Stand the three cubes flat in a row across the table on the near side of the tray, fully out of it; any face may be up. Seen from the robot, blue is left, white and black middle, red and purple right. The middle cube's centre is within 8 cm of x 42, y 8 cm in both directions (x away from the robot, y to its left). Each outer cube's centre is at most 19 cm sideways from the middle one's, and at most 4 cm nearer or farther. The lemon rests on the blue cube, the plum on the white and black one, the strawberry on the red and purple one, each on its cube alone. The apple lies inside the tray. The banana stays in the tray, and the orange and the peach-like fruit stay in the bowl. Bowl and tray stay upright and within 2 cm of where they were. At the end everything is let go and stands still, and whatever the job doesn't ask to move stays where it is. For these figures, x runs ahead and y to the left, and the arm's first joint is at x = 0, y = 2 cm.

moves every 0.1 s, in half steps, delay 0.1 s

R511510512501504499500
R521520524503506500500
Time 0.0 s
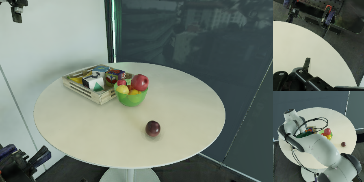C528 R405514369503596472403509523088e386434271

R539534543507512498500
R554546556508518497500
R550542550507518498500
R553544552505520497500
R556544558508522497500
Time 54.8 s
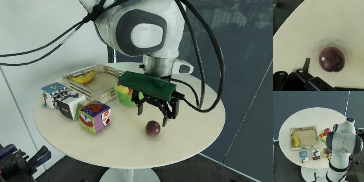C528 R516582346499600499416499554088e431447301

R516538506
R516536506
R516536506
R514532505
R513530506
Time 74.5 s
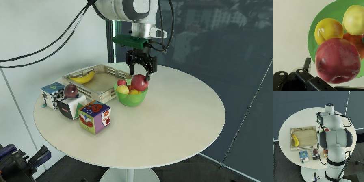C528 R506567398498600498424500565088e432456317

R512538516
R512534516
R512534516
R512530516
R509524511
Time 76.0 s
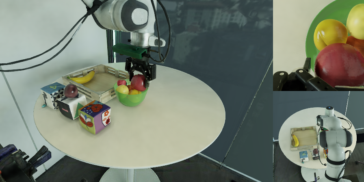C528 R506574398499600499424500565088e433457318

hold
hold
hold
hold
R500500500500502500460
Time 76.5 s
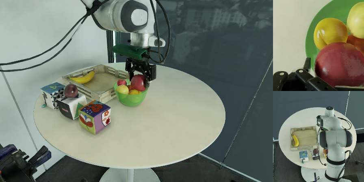C528 R506574398500600500424500565088e433457318

R500500500500500500460
R500500500500500500460
R500502500500500500460
R500502500499500501460
R500502500499500501460
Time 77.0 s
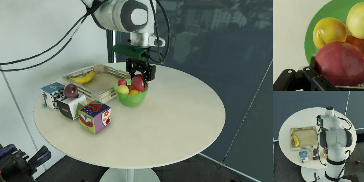C528 R506574398500600500425500566074e433457317

R500502500499500501460
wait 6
R500482500
R500462500500502500490
R482434514499510499490
R466408526499520499490
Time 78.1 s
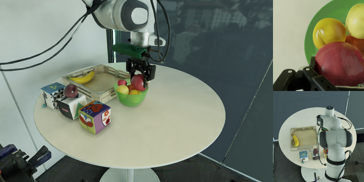C528 R506573398499600500425500566074e432457317

R443412540500526497490
R428426551500528497490
R419448551500530497490
R438468536500524500490
R440480535500524500490
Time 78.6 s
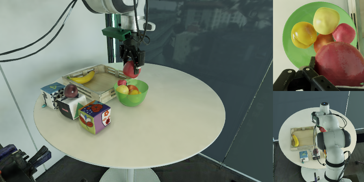C528 R495561407499600500436500577075e427453317

R440486535500526500490
R430488542500528497490
R440486535500522497490
R437494538500522497490
R436500539500524497490
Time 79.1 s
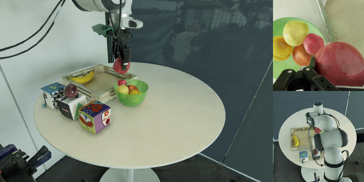C528 R483560415499600500449500586075e423453320

R432506544500528497490
R444506536500522497490
R450526535500524497490
R454542537500526497490
R453558541503528497490
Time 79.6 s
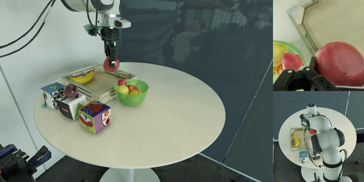C528 R470562422498600498463501593075e419453323

R465550539504522496490
R475562534504522496490
R483566528504524496490
R490568523504524496490
R494556519504518496490
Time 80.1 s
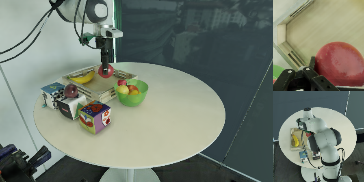C528 R462574427498600498479502598075e419458328

R498550517504514496490
R501540514504512496490
R505534512504510496490
R505530512505510497490
R505524512505508497490
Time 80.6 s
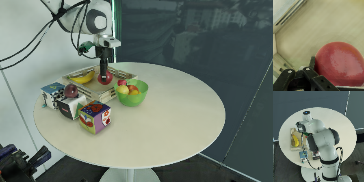C528 R461583427498600497486502599075e419461332

R505520512505506497490
R505518510504504496490
R505518510504502496490
R505518510504502496490
R506516511504502496490
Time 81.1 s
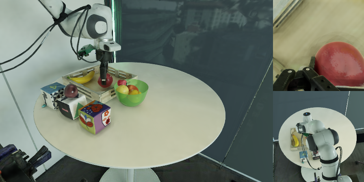C528 R461586427497600498488502599075e420463333

R506510511504502496490
R505504512504500496490
R505500512505500494490
R505500512505500494490
R505500510
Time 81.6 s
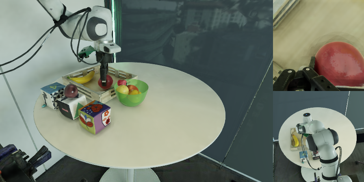C528 R461588428498600498489501599075e420464333

R503502503
hold
hold
hold
hold
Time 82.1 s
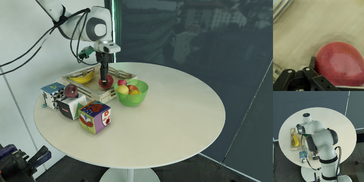C528 R462588429500600500489500599075e419464334

hold
hold
R499498499500500500514
R499498499500500500514
R499498499500500500514
R499498499500500500508
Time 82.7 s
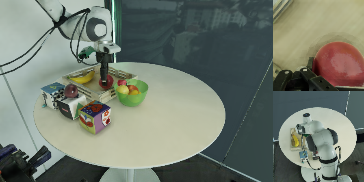C528 R462588429500600500489500599089e419464334

hold
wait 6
R499480499
R499462499
R499432499
R498410496
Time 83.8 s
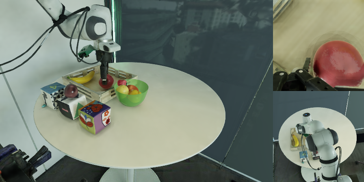C528 R462585430500600501489499599088e419462333

R498394487492510503500
R501384484489522503500
R513390477485534505500
R527398470485540505500
R544422459483544507500
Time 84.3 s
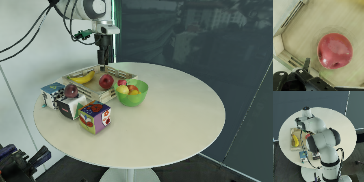C528 R463564427499600497503503600088e417456327

R554440452483546507500
R540466464486534506500
R543480461488534508500
R547490456489536509500
R535494467492530509500
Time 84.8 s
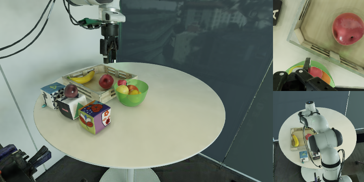C528 R472557418498600491525510596088e417454324

R543496464491532510500
R542498462491534510500
R535500470491530510500
R534506477492526509500
R529510483492524509500
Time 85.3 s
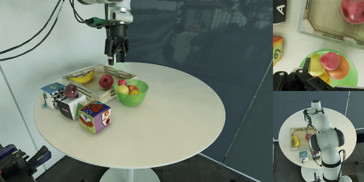C528 R481556409494599486544515589088e420454323

R525514487492522509500
R522514493495518509500
R520514496495516509500
R514514502498512509500
R510516504498510509500
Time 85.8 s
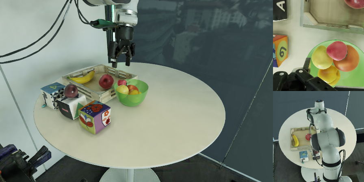C528 R486557404492598484554518582088e422455323

R507518507498508509500
R507520507498508509500
R508518509498506509500
R506514511499504507500
R504508514499502507500
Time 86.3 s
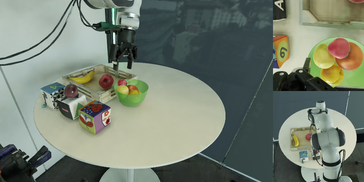C528 R487560402490598483557519580088e423456324

R502504515499502507500
R502504515499502507500
R501504514499502507500
R504504514
R505500512
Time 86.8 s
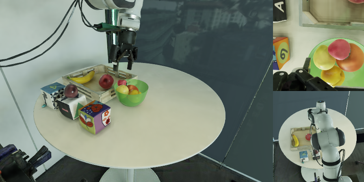C528 R487561403488598483558521579088e424457325

R505498510
R503496505
R501496501
R500496497
R498498496
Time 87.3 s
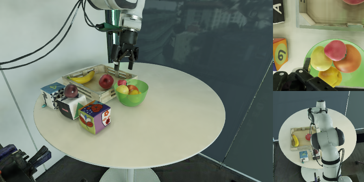C528 R488561404487598482558522578088e425459326

R498498496
R498498496
R498498496
R498498496
R497498497
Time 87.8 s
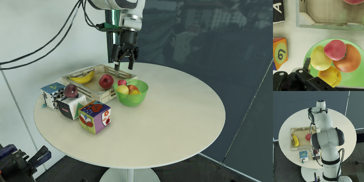C528 R488561404487598482558522579088e425459326

R497500497
R497500497
R497500497
R497500497
R497500497
R497498497
R497498497
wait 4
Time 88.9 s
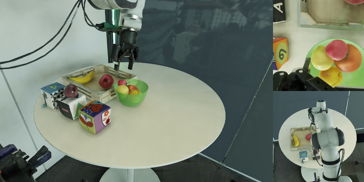C528 R488561404487598482558522579088e425459326

hold
hold
R503520508501500499469
R506536514501500499469
R503552511501500499472
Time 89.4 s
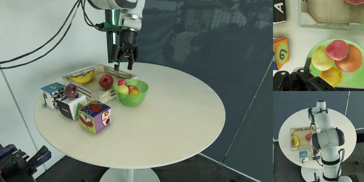C528 R487561403487598482558522579081e425459326

R505564510501498499483
R505556510501498499493
R503550508
R503544508
R502536510
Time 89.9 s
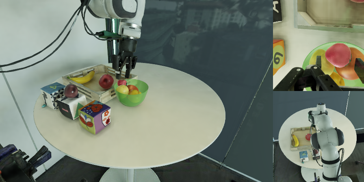C528 R487569403486597482557523579058e425460327

R502534510
R503532511
R505532510
R505532510
R505528510
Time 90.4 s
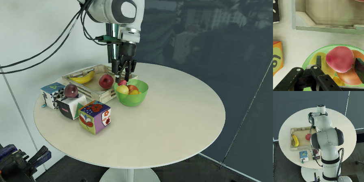C528 R486573402486597482557522579058e425461328

R503522508
R502518507
R500514508
R502512510
R502510510
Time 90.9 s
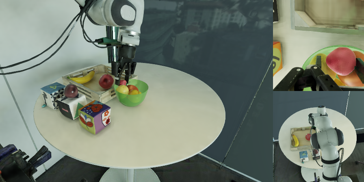C528 R486575401487597482557522579058e425461328

R502510510
R502510510
R503508508
R503506505
R503506505
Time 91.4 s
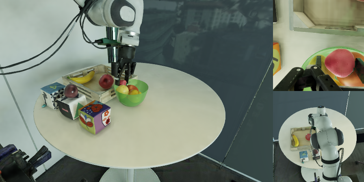C528 R486575402487598483557521579058e425461328

R503504503
R503502503
hold
hold
hold
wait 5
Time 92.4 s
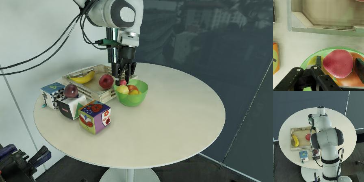C528 R486576403487598483557521579058e425461328

hold
hold
hold
hold
R500500497500500500460
R500500497500500500460
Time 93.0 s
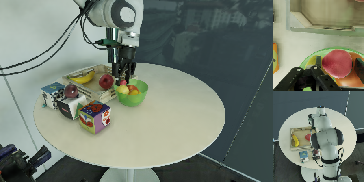C528 R487576403488598483557521579056e426462328

R500500497500500500460
R500500497500500500460
R500500497500500500460
R500500497500500500460
hold
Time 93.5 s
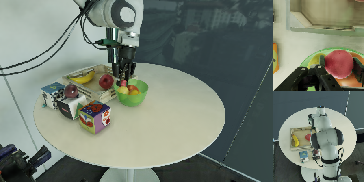C528 R487576403488598483557521579048e425461328

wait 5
R499480499
R499460499
R490434481504492498490
R481412461508482497490
R466420433512474495490
R456434408515470495490
R450454397517470493490
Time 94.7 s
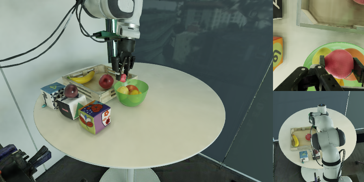C528 R486567400489599487551517584048e423455322

R446472390516468491490
R444484388518468489490
R443488390518468489490
R443490390519468490490
R444492391521466489490
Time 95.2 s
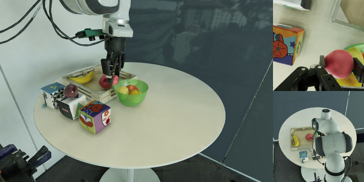C528 R479563384494600496535506594048e414442305

R446492393521468489490
R446498395521468489490
R449502407518470489490
R454504419516474491490
R463502440514480494490
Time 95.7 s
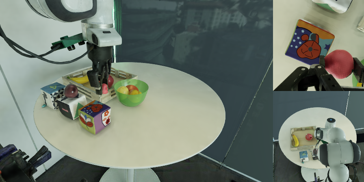C528 R471565365498600506515494599048e406436288

R472508456512484495490
R480512471512488495490
R485518478510490495490
R488518484508492497490
R491512489507494495490
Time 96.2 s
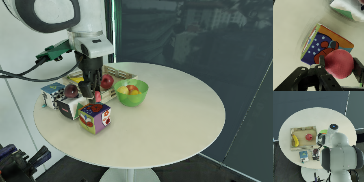C528 R467568359499599511507489599048e403435282

R494510495505496497490
R496510499505496497490
R496512502
R497514503
R500512503
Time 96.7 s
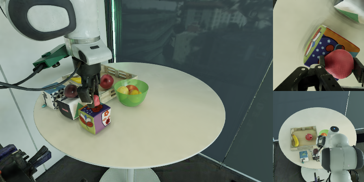C528 R466571358500599512505488599048e403435282

R499510504
R500506506
R500504506
R500504506
R500504506
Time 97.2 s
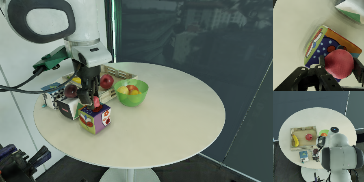C528 R466572357500599513505487599048e403435282

R499504504
R499502504
R499502501
hold
hold
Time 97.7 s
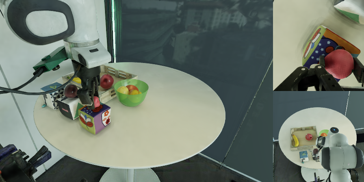C528 R466572358500599514504486599048e403435283

hold
R500498500500500500524
R500498500500500500524
R500498500500500500524
R500498500500500500517
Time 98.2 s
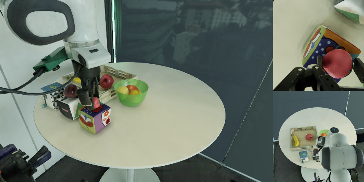C528 R466572358500599514504486599059e403435283

R500498500500500500507
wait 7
R500480500
R500460500
R506432508500494497500
R509412514497486495500
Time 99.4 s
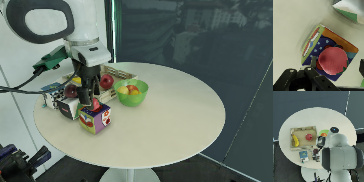C528 R467570359501599515504485599071e403435282

R522418533494476489500
R533434551491468484500
R528462544491474486500
R534484552489470485500
R542498561488466484500
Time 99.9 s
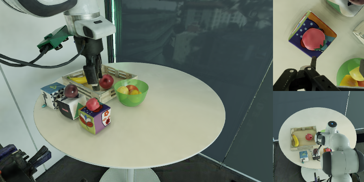C528 R470557366507598516488485598071e400434278

R538506553488470487500
R543512566488468484500
R547514571489466482500
R543514566491470484500
R542518564492474485500
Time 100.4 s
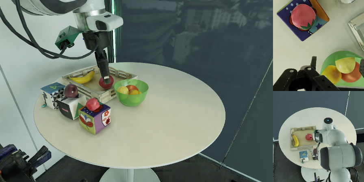C528 R476556376514598514468491594071e404435286

R539520556494476486500
R535520550494478486500
R529518545494480489500
R526516540495482490500
R522516533495486493500
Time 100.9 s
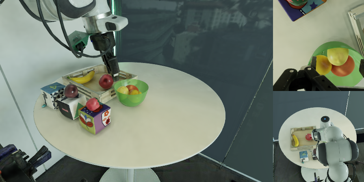C528 R481558384519597514455496589071e407437293

R519520527495490493500
R517522523495490493500
R514522523497490495500
R513522522497492495500
R512518519497494495500
